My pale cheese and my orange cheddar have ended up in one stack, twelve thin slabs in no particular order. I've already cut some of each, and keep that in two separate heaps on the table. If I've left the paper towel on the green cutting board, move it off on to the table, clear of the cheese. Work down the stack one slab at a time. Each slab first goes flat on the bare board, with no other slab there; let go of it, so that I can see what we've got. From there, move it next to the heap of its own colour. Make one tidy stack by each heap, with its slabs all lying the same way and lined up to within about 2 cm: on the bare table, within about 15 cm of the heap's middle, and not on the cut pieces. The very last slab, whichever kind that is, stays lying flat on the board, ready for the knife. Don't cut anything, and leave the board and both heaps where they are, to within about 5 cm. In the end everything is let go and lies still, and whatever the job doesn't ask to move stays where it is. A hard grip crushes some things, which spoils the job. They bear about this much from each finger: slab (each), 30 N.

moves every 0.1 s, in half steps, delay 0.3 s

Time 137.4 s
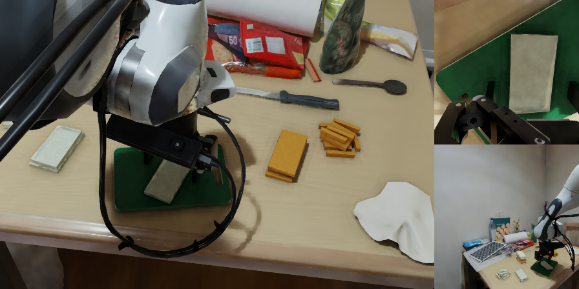C549 R492684393500600500407500537082e462541309

R499498496
R499498496
R499484496
R499470496
R499450496
R499432493
R498432491
R500438487
R500458484
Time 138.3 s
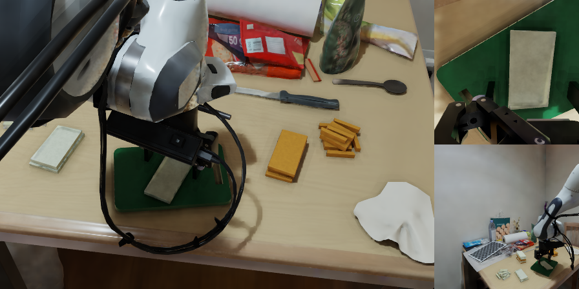C549 R492681394500600500407500537082e462541309

R500476482
R502486480
R502492480
R503490482
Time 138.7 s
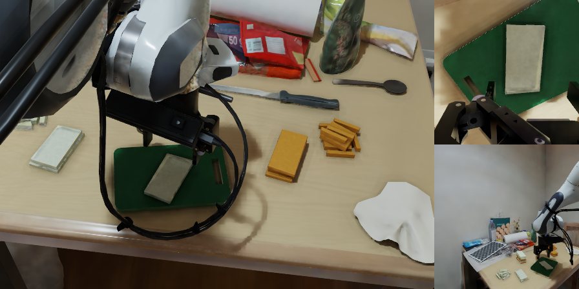C549 R492674395499600501407499537082e461537306

R501490486
R499492493
R499494496
hold
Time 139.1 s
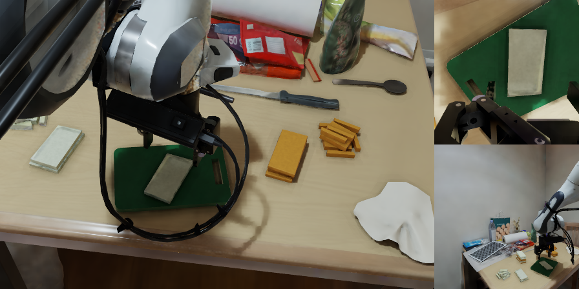C549 R492674394499600500407500537082e461537305

hold
hold
R500504503
R500504503
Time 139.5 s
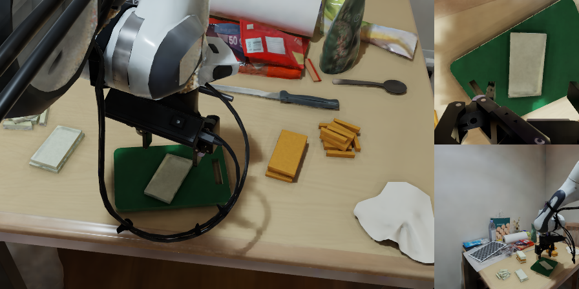C549 R492672393500600499407500536082e461535304

R500504503
R501502504
R501502504
R501502504
